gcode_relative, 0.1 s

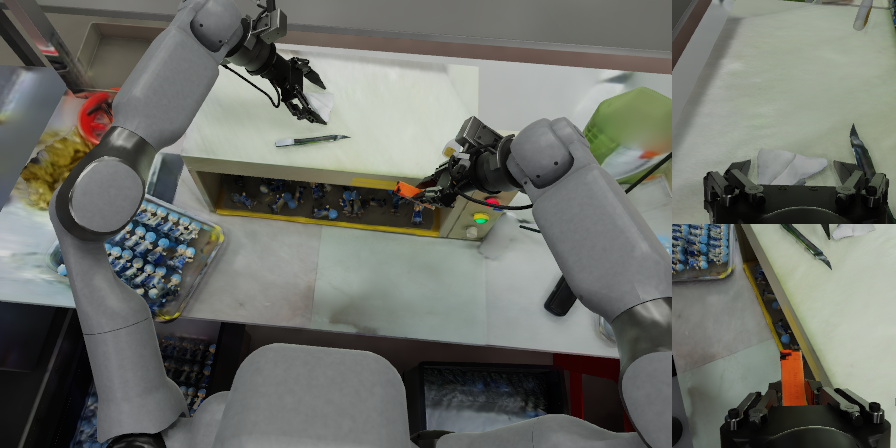R 476 -171 296, 18 47 -86, 93 -36 -1, 23. L 666 23 286, 7 -61 -79, -99 -11 0, 87. Camera 51 -46 1124, 39 2 -92, 9 -100 1

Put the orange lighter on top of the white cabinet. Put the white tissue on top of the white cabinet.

T1 G91 G1 X4.4 Y3.2 Z2.7 A0.0 B0.2 C0.6 S0.0
T2 G91 G1 X-0.6 Y1.8 Z4.6 A0.0 B0.0 C0.0 S87.7
